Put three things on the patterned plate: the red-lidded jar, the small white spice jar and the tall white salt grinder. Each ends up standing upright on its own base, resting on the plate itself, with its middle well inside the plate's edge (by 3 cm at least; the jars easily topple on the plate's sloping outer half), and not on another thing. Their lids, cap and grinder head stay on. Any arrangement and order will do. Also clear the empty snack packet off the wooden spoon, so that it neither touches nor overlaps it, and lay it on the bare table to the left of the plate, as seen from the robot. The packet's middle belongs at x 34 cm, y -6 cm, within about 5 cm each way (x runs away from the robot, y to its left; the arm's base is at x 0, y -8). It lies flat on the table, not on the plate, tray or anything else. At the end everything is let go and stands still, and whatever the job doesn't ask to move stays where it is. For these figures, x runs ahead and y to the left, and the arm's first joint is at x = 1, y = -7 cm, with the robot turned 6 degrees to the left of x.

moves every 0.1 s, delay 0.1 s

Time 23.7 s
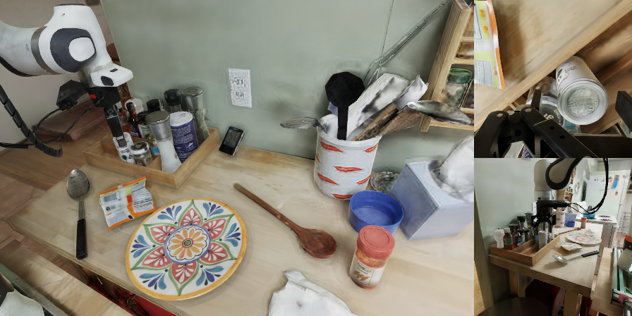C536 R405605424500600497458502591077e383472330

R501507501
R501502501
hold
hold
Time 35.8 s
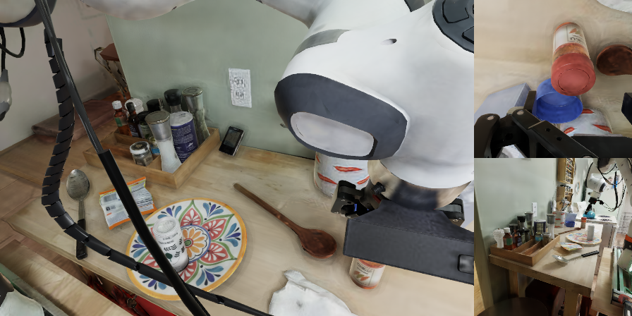C536 R549593325514593534407501536088e430493333

hold
hold
hold
hold
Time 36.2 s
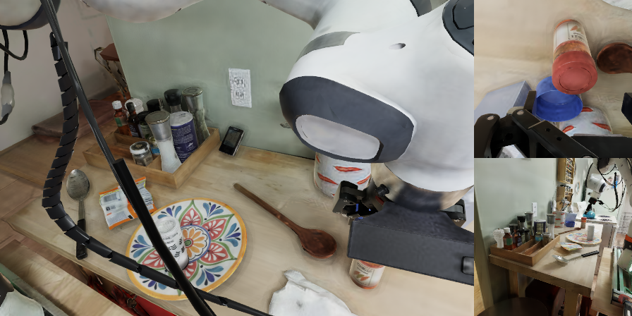C536 R549593325513593535406500535088e432494333

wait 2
R501512500
R503524501
R503536501
R504543499
R504536497
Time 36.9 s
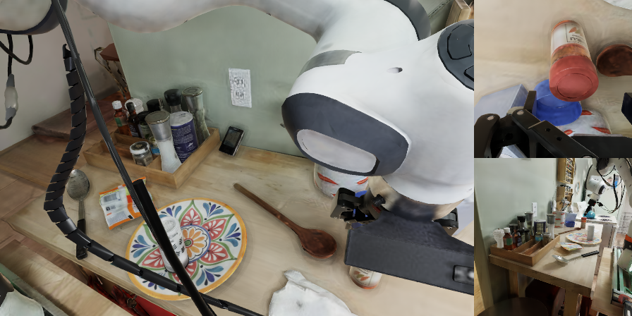C536 R549599327512592536406499535088e433496333

R504526496
R505513496
R505503497
R505499497
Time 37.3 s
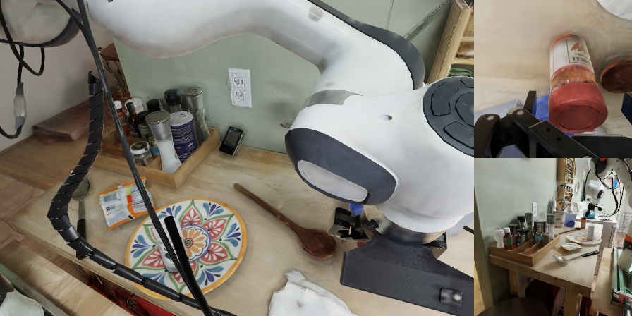C536 R549608326511593536406498535088e436499334

R505498498
R504499498
R503499498
R502500498499501498460
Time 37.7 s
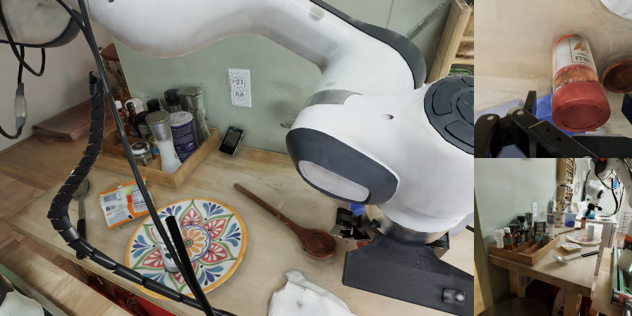C536 R550607326512593535406499535088e436499334

R501500499499500499460
R499500500500500499460
R498500500500500500460
R498500500500500500460
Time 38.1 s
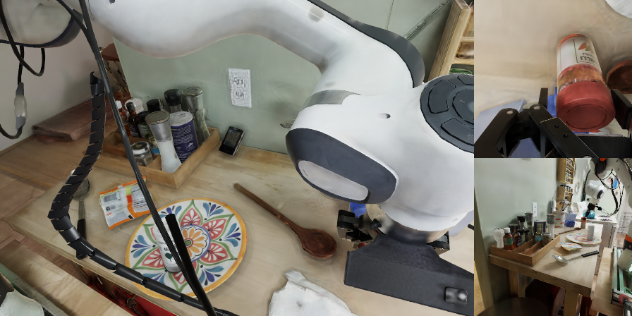C536 R551607326513593535406500535056e436499334

R498500500500500500460
R498500500500500500460
R498500500500500500460
R498500500500500500460
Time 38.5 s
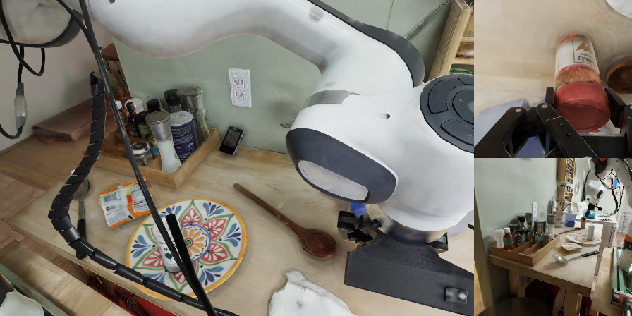C536 R551607326513593535406501535055e436499334

R498500500
R498500500
R498500500
R498500500
R498500500
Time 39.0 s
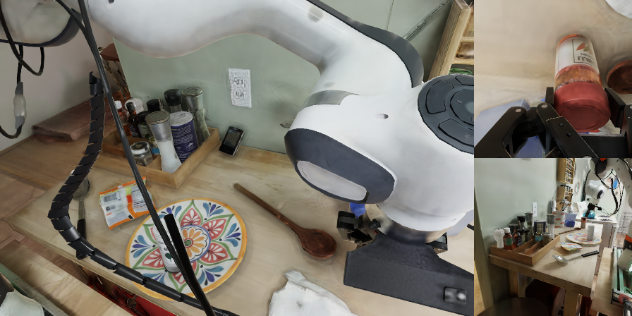C536 R550607326514593535406501535055e436499334

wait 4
R499487500
R499475500
R486461505
R474449509
R449457517500501500490
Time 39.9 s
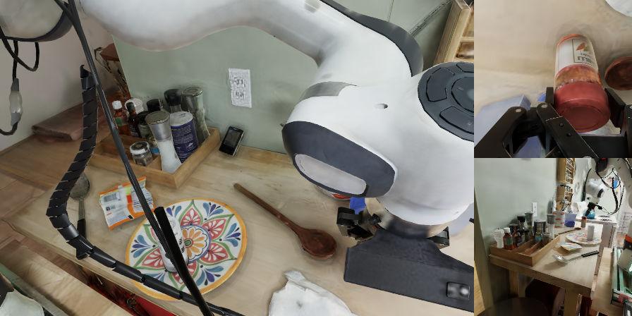C536 R549602326514593534406502534055e431494333

R430468524
R415483528501502499490
R408491530
R405494530502502499490
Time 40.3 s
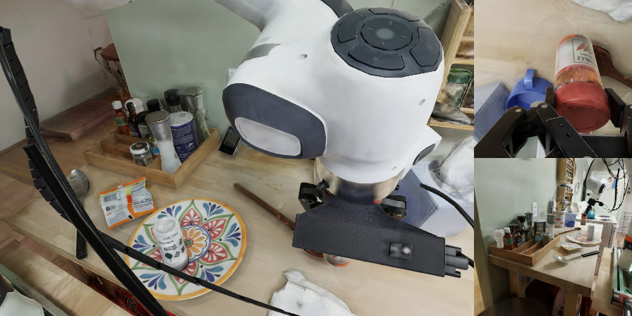C536 R531596333516593533406504534055e416482328

R406492529503501499490
R407489529504501498490
R409487529505502497490
R413488530507502497490
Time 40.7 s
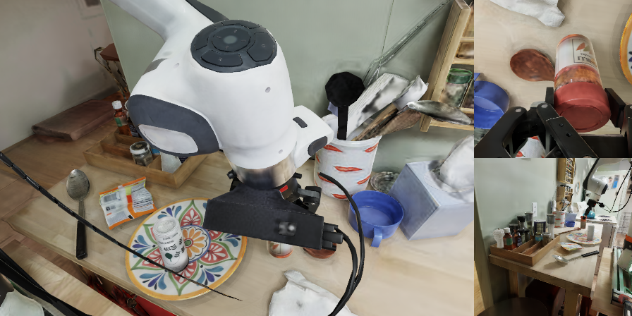C536 R508598339515594530406505533055e400473316

R416489530507502496490
R427494524506502497490
R438500518505503497490
R456503511503504498490
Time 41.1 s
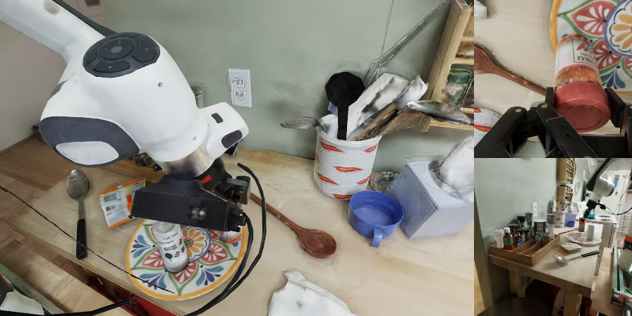C536 R483598349517593534405506532055e385470297

R469505506502504499490
R486501501501504500490
R498498497501504500490
R505495495501504500490
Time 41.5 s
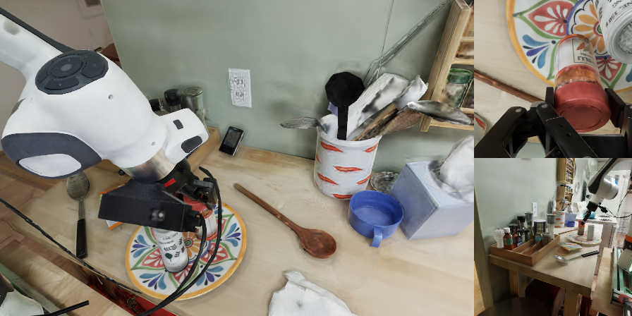C536 R471601353518592535405506532055e379471291

R508494495501504500490
R509494495501504500490
R508495495501504500490
R508496496500503500490
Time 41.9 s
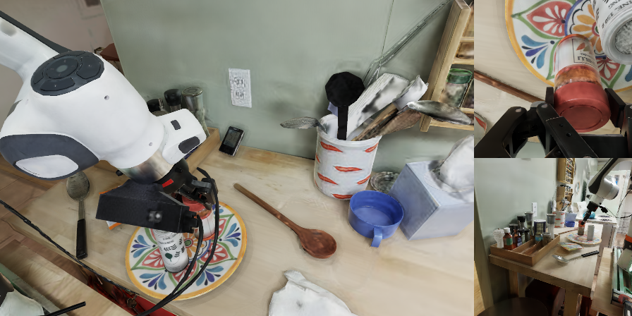C536 R471601352519592535406506533055e378471291

R506497497
R505498499
R504499500
R502500500
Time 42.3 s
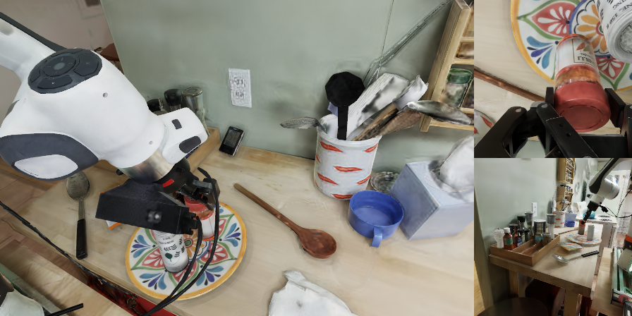C536 R472600351520592535407507535055e378471290

hold
hold
R499501501
R499501501
hold
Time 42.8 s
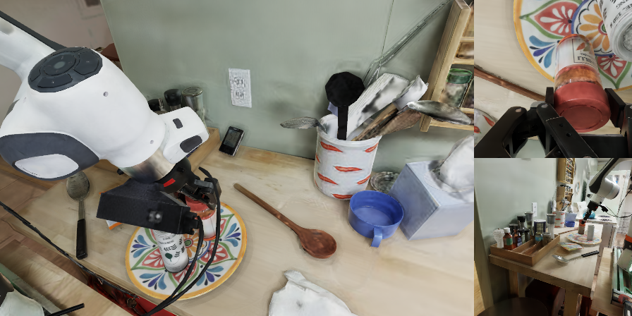C536 R473600351520591535407507535055e378471290

hold
hold
hold
hold
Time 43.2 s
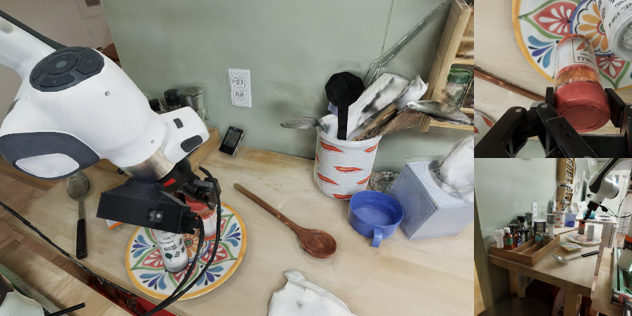C536 R473600351519592535407506535055e378471290

R500508500500500501490
R500514499
R500515499
R501514500
R503510500
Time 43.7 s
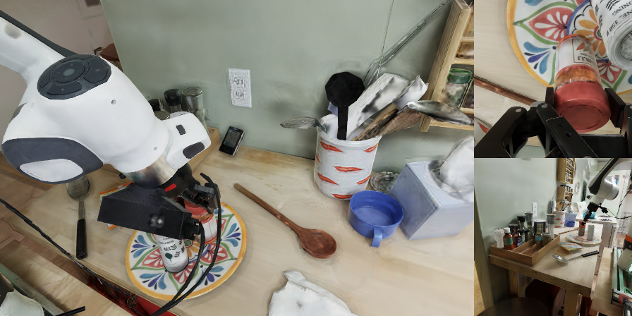C536 R472603351517592535406504535055e381471291

R504507501
R504504501
R504502500
R503501500501500498525
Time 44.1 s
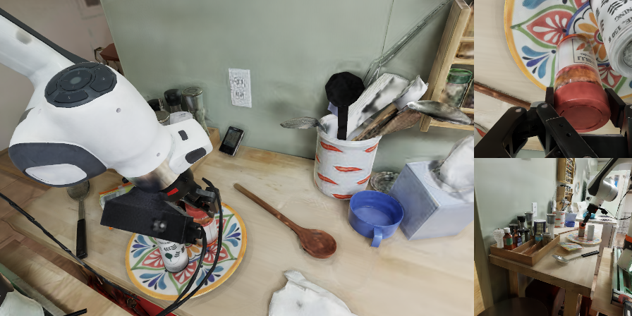C536 R472605351517592534406504535055e383471292

R503500500501500498525
R502500500501500498525
R501501500501500499519
R499502500500500500510
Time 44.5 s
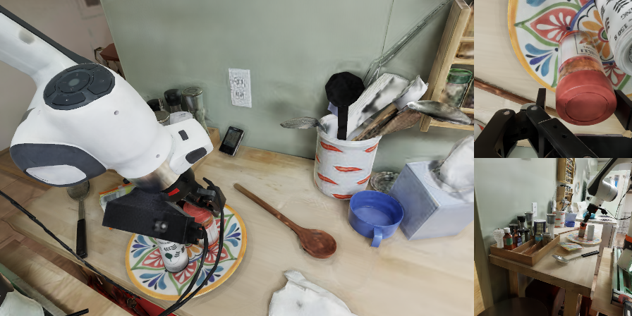C536 R473604351518592535407505535074e384471292

R498502499
R498501499
hold
hold
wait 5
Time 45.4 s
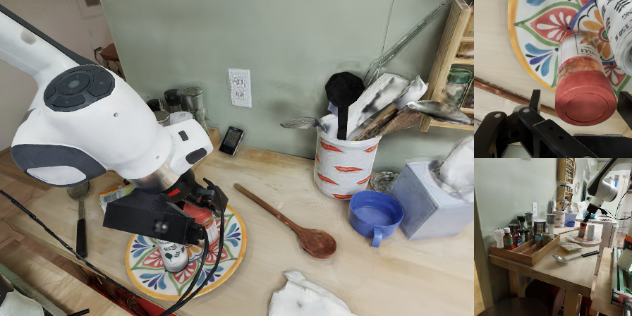C536 R473605351518592535406505535080e384471292

hold
hold
hold
hold
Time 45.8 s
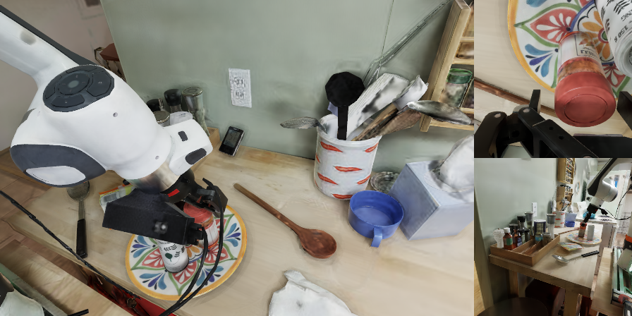C536 R473605351518592535407505535080e384471292

hold
hold
hold
R500488501
R500475501
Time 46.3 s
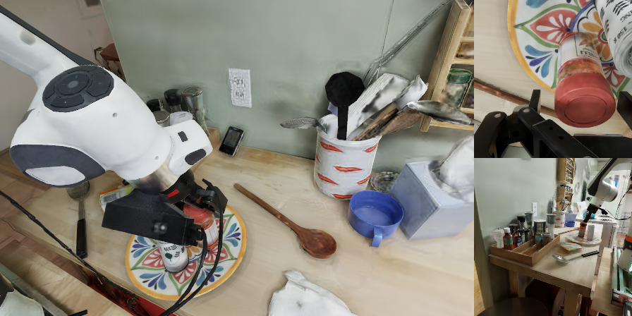C536 R473605351518592535407505535080e383471292

R500456501
R501440502
R495434514500504501508
R487434526498508503508
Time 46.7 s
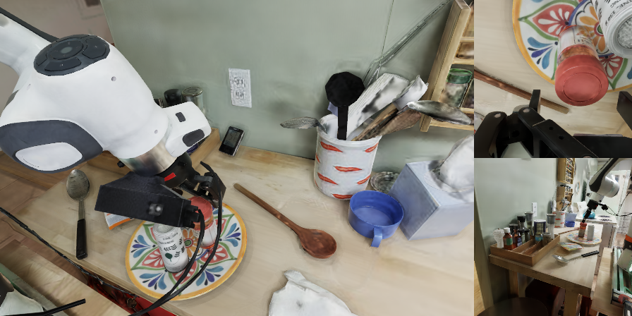C536 R472596351517593533407505536081e374471291

R476446546493514507506
R469458559489517510500
R466468568485520512500
R466473571484521513500
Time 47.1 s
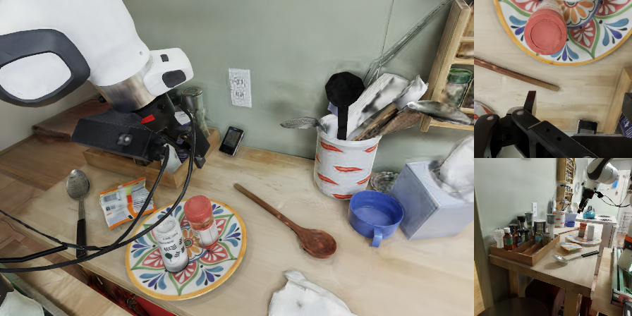C536 R463579366514597522413501550088e362472293

R469477573483522513500
R471480575483523514500
R472487578487518512500
R473493582491512510500
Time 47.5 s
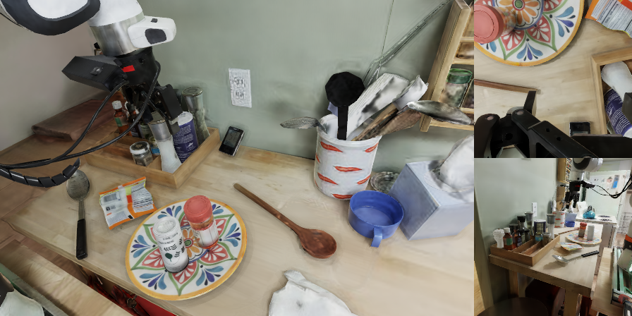C536 R451572386506600504426502568088e365471303

R475501577495506507500
R474505572497502505500
R478506558499501504500
R482505546499500503500
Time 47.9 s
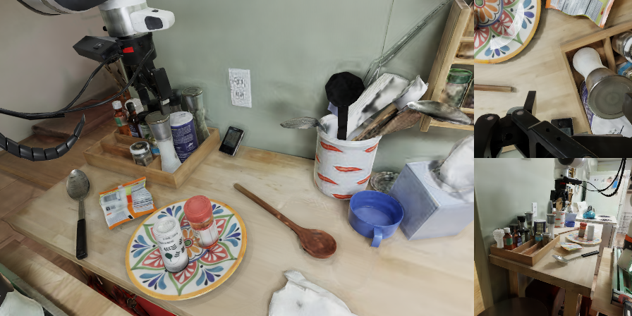C536 R444573405502600500430502572088e373469312

R489502531
R494499520
R496498514
R496497511
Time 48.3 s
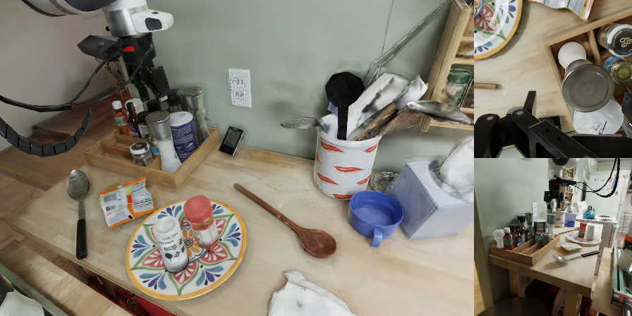C536 R442574410502600499431502572088e377470316

R495498509
R495498509
R495499508
R497499506
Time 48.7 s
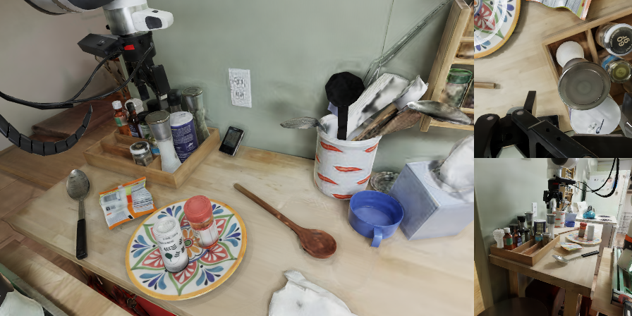C536 R441573411501600499431502572088e377470317

R499500503
hold
hold
hold
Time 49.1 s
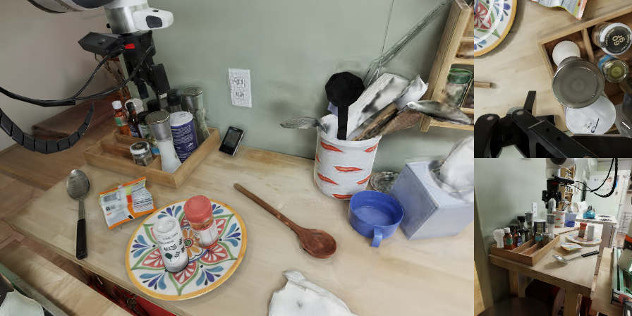C536 R441573413500600499430501572088e378470317

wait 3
R499513500
R498527500
R498540501
R498548502
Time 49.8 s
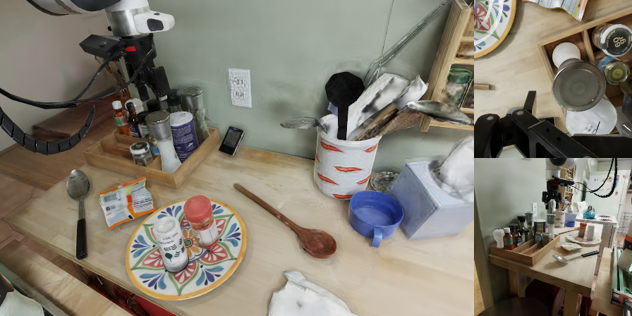C536 R440577412499600498430501571088e380470319

R499541502
R500530501
R501516501
R501507501
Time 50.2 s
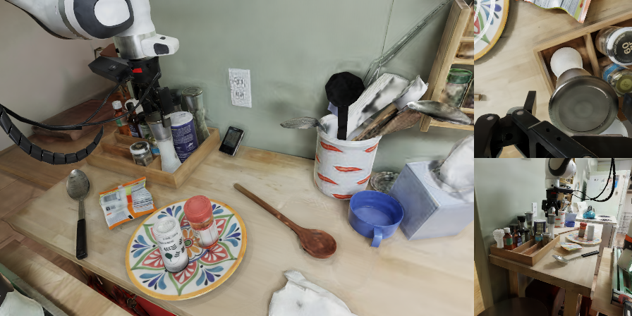C536 R440587413498600498430500571088e383470322

R501503501502500498500
R501502500502500498500
R501502500502500498500
R500502499
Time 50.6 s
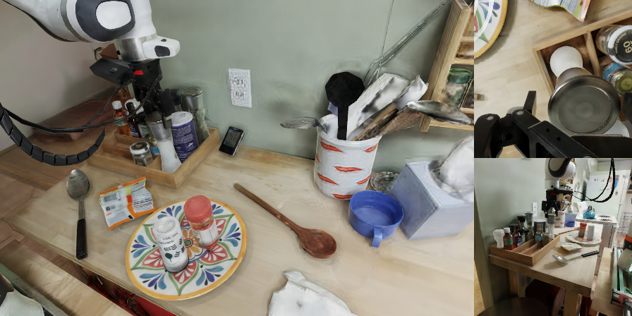C536 R440588413498600498430500571088e384471322

R500502498501500498460
R499500498500500499460
R499499498500500499460
R500498498500500499460
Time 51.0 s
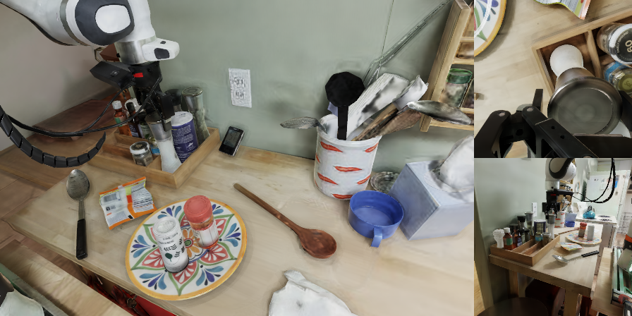C536 R440589413500600499430500571066e383470322

R501498498500500499460
R501498499500500500460
R502498499500500500460
R502498499500500500460
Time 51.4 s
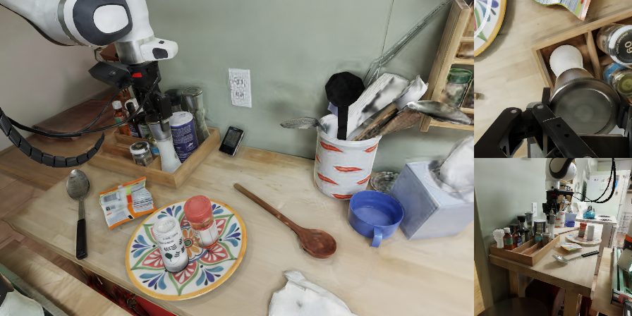C536 R440589413500600499430500571061e383470322

R502498499
R502498499
R501498499
hold
hold
